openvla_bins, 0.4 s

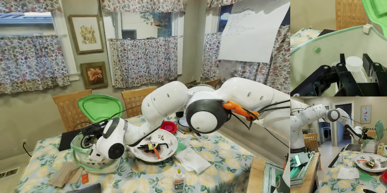R -319 238 853, -59 5 81, 77 -27 58, 35. Camera 711, -6 -93 -36

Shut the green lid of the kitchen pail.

134 116 116 127 129 129 155
